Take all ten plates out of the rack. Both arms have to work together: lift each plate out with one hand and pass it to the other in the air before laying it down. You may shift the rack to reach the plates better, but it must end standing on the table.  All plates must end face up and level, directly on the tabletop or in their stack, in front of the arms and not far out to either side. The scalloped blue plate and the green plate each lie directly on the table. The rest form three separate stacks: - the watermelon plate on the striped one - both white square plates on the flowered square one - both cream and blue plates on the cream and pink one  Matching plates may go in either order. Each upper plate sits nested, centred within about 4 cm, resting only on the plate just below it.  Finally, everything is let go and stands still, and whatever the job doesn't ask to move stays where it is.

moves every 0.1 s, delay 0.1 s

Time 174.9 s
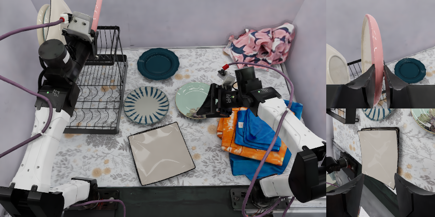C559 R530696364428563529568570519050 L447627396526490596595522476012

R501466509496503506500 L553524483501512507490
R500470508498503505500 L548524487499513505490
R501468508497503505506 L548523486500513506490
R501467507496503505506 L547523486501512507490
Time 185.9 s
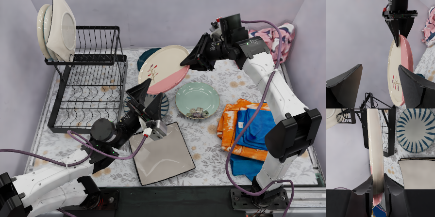C559 R513663393428556540559580493014 L490649358571466562555582482063

R491471486504493506490 L495581501479498518500
R491473486504493507490 L507587512477498521500
R492474486503493507490 L513592516475498522500
R492476487503493507490 L511589515476498521500
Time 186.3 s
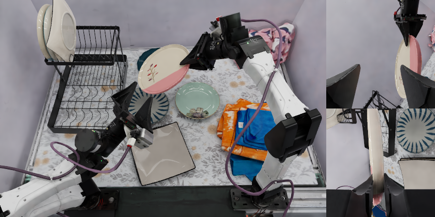C559 R513662393428556541559580494014 L484645353569461561559580485067

R493477487503493506490 L510585514477498520500
R494482488502494505490 L508579512479498519500
R496488489501495504490 L501564506482497516500
R501496495500499503490 L484541506483496508500
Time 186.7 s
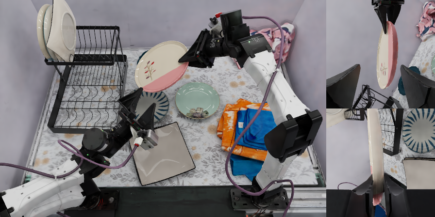C559 R511657391424552539556583498014 L486658355572474564551583476067

R507501502500502502490 L469522507483495501500
R508502504500503501490 L470511506486495498500
R515509513501507501490 L469505510485495496494
R521514522501510501490 L474505513482497495494
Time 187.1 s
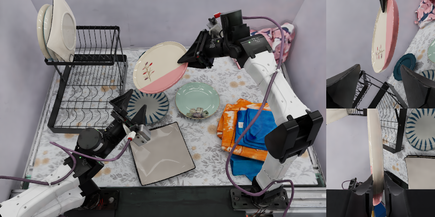C559 R510657390422551537555584500014 L477661358566478572555579473066

R525516526501512501490 L476503515482498495495
R530518533501515501490 L471495516482497492500
R532518537502517501490 L473493513481499490500
R529517535502517501490 L475494511482500491500
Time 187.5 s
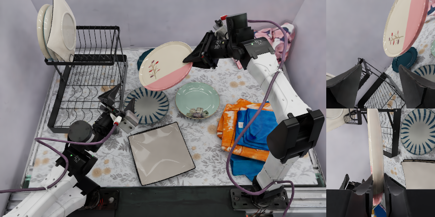C559 R516662395425551542554584495014 L467659364558482579565570469061

R532517538503518501490 L476494510482500490493
R534518541503520501490 L478498511481501490493
R533517539503519501490 L481502511481501491495
R535519541503520500490 L478500513480500490500
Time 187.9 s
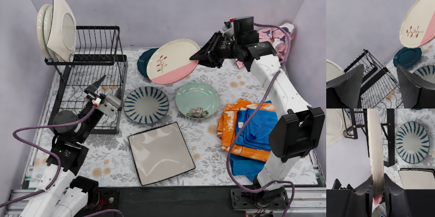C559 R523667403429549550552585490014 L456653369550483585575558467054

R536521543503521500490 L477498512480499489500
R534522541503520500490 L477497511481499489500
R536527544502521500490 L475496512481498487493
R538531547501522500490 L474497512480499486493
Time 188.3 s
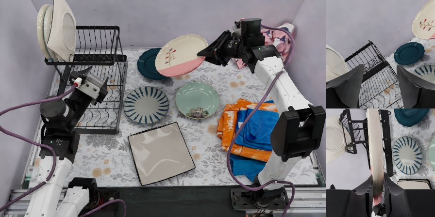C559 R530670410435547559549586486014 L447649375543488589582546466053

R536531546501521500490 L476497510481499487495
R538535548500522500490 L474496511480498486500
R541536548500522500490 L475497510480498485500
R539533545500521500490 L476498509480498486500
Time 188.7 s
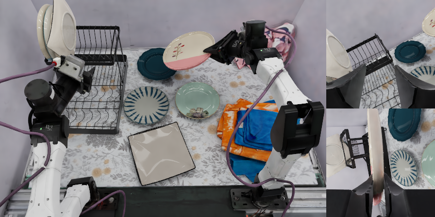C559 R537675418442546567546586481014 L436645382537494593589531467048

R541533546501522500490 L474496509481498485492
R542533547502523500490 L474496509480498485492
R539530543502522500490 L476496507481498486494
R539533542502521500490 L475497508480497485500
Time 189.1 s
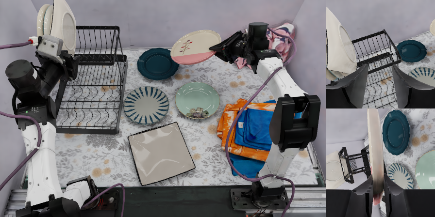C559 R544681427450546573543587475014 L425640388530502595594515470040

R539535540502520500490 L474499507480496483500
R537533536502518500490 L476499505481496484500
R533535532502516499490 L474499506480496483493
R530536527502514499490 L474499506479496482493
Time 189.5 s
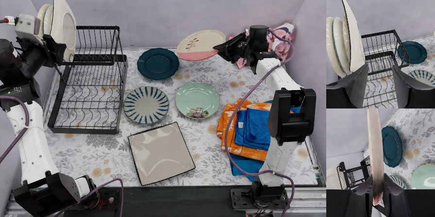C559 R550689435457546578540587470014 L415636394524509597597500476039

R526532523503512499490 L477498505481497484495
R525534521503511499490 L480503505481497484500
R525534521503510499490 L486508503482498485500
R525532520503510499490 L490507501484499487500
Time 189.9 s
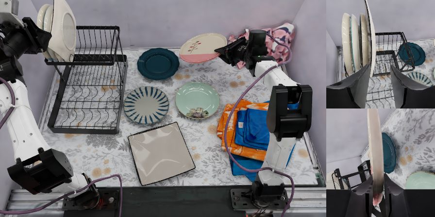C559 R553696438459547578539587469014 L405631401520517596598487482033

R524530519503510499490 L494511501487499489500
R522526516503509499490 L500513500489500491500
R521523515503508499490 L503513499491501493500
R520520514503508499490 L503509500493501495500
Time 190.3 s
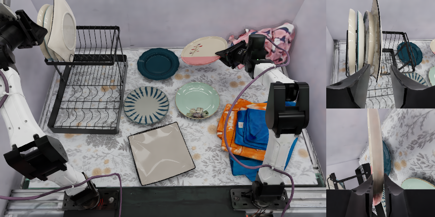C559 R555703440460547579539587468014 L401633405519523595597478486033

R520519513503508499490 L502507499494501496500
R518517511503508499490 L503505497494501497500
R518517511503508499490 L504505497495501497500
R517518510502507499490 L505506498495501497500
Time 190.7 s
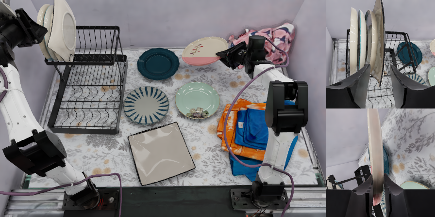C559 R556705441461546580538587469014 L399634408519524595596476487033

R518519511502507499490 L505507499495501498500
R518518510502507499490 L505507498495501498500
R517516509502507499490 L505505497496501498500
R517513508502507499490 L506502494496501498500
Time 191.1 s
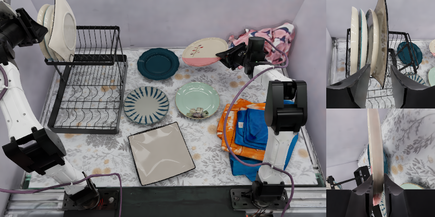C559 R556707442461546580538587469014 L399635409519526595596475487033

R516511508502507499490 L507500493497501499500
R516512508502507499490 L506500493497501499500
R516512508502507499490 L507500493497502499500
R515511507502507499490 L506501493497502499500
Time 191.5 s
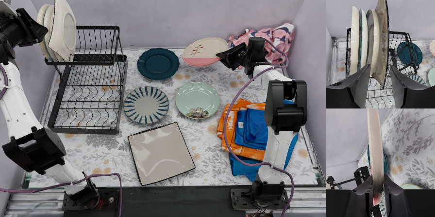C559 R557707442461545580538587469014 L399635409519526595596475488033

R512508507501506499490 L505503494497501499500
R508502506501505499490 L504505496497501499500
R503496505502503499490 L504505497497501499500
R500492503 L502502498
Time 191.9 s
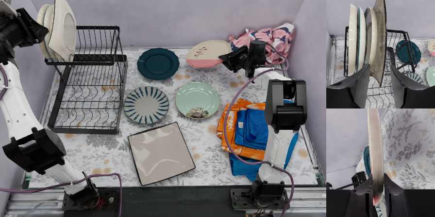C559 R561712443466547582538586466014 L400635408519528594596474488033

R498493502
R497494500
R497496499
R498496499
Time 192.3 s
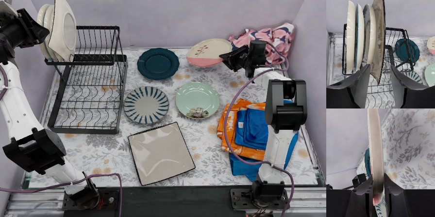C559 R561711444467546583537587467014 L401636407520529594596473488033

R499496500
R499496500
R499496500
R499496500
R499496500
R500496500
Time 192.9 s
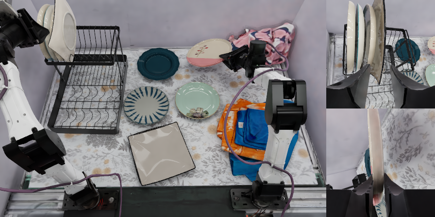C559 R561711444467546583537587467014 L400636407520529594596474488033

R500496500
R500496500
R499496500
R499496500
R497503502500500501490 L502501504
R496509503 L504502508501500501500
R493519506500502502490 L507504513501500502500
R490528509500503503490 L508507518501499503500
R489537510500503503490 L505509520501497502500
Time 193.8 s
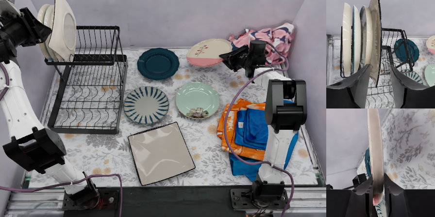C559 R561711444467545583537587467014 L403635409522528593596474485033

R489546509498503503490 L501511521500496502500
R494546505497503502490 L498512520500496501500
R499542502498503501490 L497513520499496500500
R502535500 L497512520499496500500
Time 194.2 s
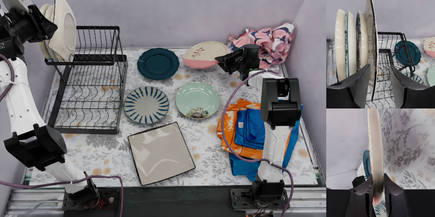C559 R558718447467545583534588466014 L406637414522527594596477484033

R503533498 L499510519499496499500
R503536497 L500507518500496499500
R503540495 L500502516500496499500
R504542494497502500490 L500499516501496500500
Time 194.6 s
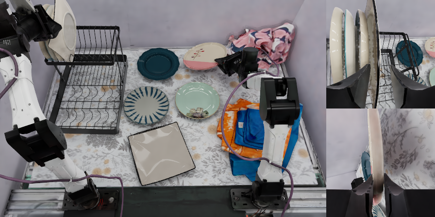C559 R558722447467543584534588468014 L406641419522529593596477485033

R504543493496502500490 L500498516502496500500
R505542493497502500490 L501501516501496499500
R505542494497501500490 L501502517501496499500
R505543492497501500490 L501501518501496499500
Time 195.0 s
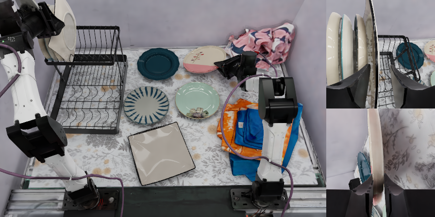C559 R558726447467543584534589468014 L408642423522529593596477485033

R504547490495501500490 L501500518501496499500
R505549488494501500490 L500499516501496499500
R505551487493501499490 L500499515501496499500
R506549486492501499490 L498499511501496499500
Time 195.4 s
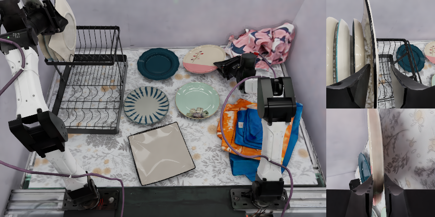C559 R558728448467539586533590472014 L409643428522529593596477485033

R506548486491501499490 L498499508501496499500
R505546486490501499514 L495499505501496499483
R505545486490502499500 L493498503501497499483
R506543485488502497513 L492498503501497499480
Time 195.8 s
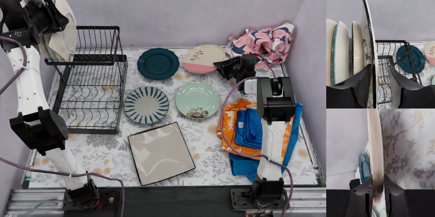C559 R558728448466537587533591474019 L409644430520529593596478486023

R507544484485502494500 L496497502501499499490
R510544481479502489507 L497496500501499499491
R513542478475503484507 L498495499501499499494
R516536477473503480512 L499490499502499500489
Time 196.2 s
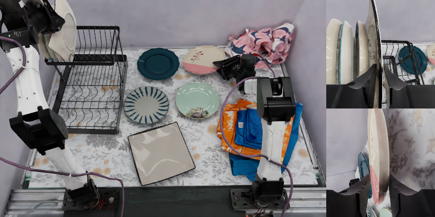C559 R558730448467541585534589470031 L408644430519530594597478487012

R518528475474503478507 L499486499502499500489
R519523474478502481505 L500478498503499501489
R517525472481501484500 L501471496504498502490
R515530470483501488500 L502464491507498502490
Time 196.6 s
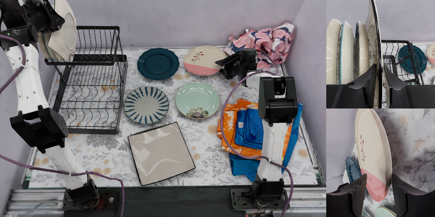C559 R562729447475554580544580459040 L408643430519531593597477488012

R515532470484501491500 L503456487510498503490
R516529470486501493500 L504447483513498503490
R515525469487500494500 L505439479515499503490
R519515466487500494500 L507430475518499503490
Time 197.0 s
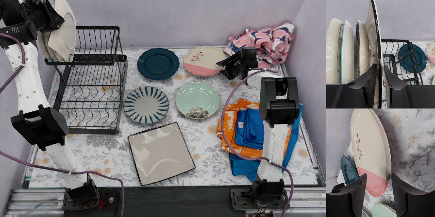C559 R563728445477558578547577457040 L408643430519533593597477488012

R522508463487500494500 L508423472520499503490
R518516464486500495500 L507426474520499503490
R512536463482500495500 L507426474520499503490
R508558464478499495500 L507428476520499503490
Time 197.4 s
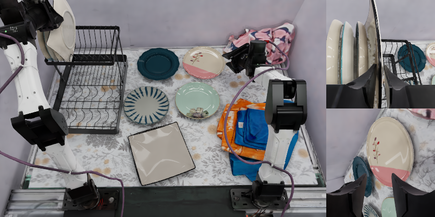C559 R567713445478550584547580464040 L408641429519533593597478488012

R505571464476499495500 L508429476520499503490
R505572464476499495500 L508429476520499503490
R506571465476500495500 L507429476520499503490
R506565468478500496500 L507431477519499502490
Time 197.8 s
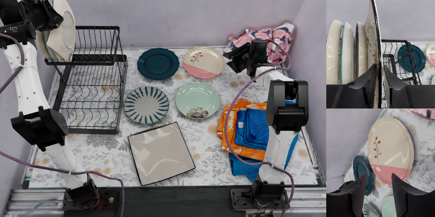C559 R567714443478553582548579462040 L408640428518532593597477489012

R510539471482501497500 L508428476521500503490
R513513474486501498500 L507432479520501503490
R514496478490501499500 L504449486516501503490
R512483483494501499500 L500465496512501503490
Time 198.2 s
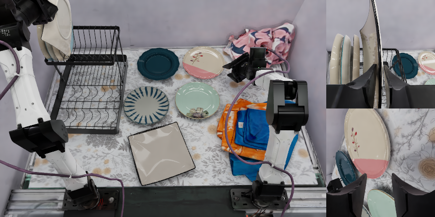C559 R569725436479564574551572452040 L412621420518518597597479486012

R506479489 L495485505507500503490
R502478493 L491497510504499502490
R500483495 L490503512503498502490
R499486496 L490504513502498502490
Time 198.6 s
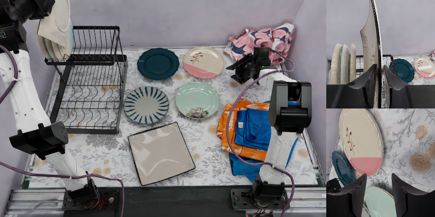C559 R572724433480567571551569449040 L413614417520512597596480483012

R499485497 L490504513502498503490
R500485497 L490504513503498503490
R500485498 L490504513503498503490
R500487500 L491504512502498503490
